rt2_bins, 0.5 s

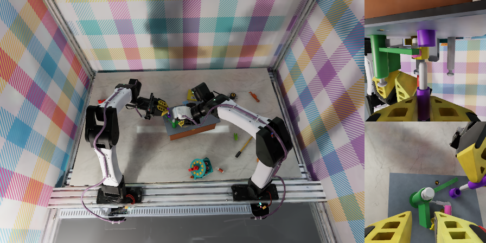R 300 25 158, 5 71 -71, 94 21 27, 21. L 356 89 166, -14 -95 -28, 99 -15 1, 10. Camera -162 21 959, 49 -1 -87, -2 -100 -1

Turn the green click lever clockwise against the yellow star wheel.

0 128 128 127 128 128 128 205 129 128 128 128 128 128 255
